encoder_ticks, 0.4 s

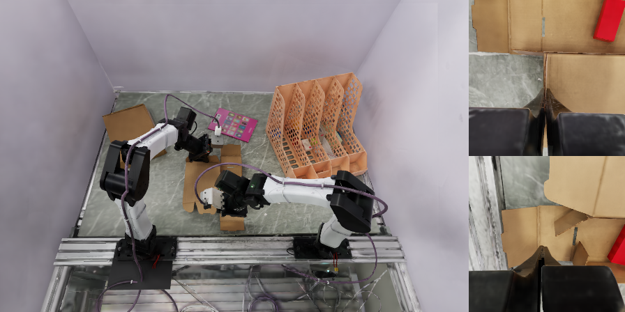R joints 67 94 59 -32 -12 -23, 112 14 54, -4 42 -90, 100 5 -2, 0. L joints -18 104 72 -41 39 65, 326 108 74, 0 -68 -74, -100 -2 1, 1. Camera -186 43 943, 52 -4 -85, -1 -100 4
2808,3120,2718,1684,1911,1786,0,1844,3237,2862,1582,2493,2785,1

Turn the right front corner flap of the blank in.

2836,3133,2733,1711,1935,1826,0,1844,3237,2862,1582,2493,2785,0
